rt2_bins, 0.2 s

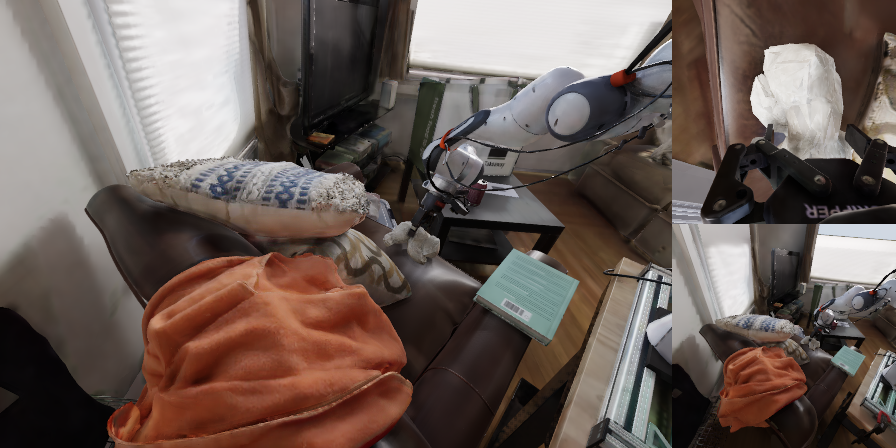R 620 -179 83, 1 52 -86, -7 85 51, 89. Camera 235 619 717, 57 -58 -58, -68 -73 7

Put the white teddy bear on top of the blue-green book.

0 129 128 128 128 127 128 115
